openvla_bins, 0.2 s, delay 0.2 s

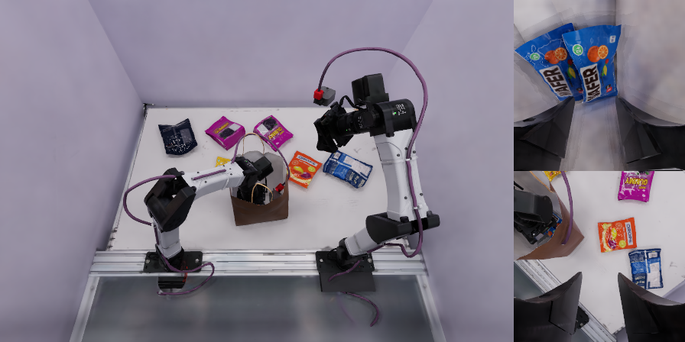R 199 -91 753, -50 1 87, 65 -65 38, 49. L -43 141 962, 16 61 77, 0 78 -62, 58. Camera 969, 1 -49 -87

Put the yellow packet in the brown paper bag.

128 128 128 128 128 128 140 130 109 102 132 132 123 117
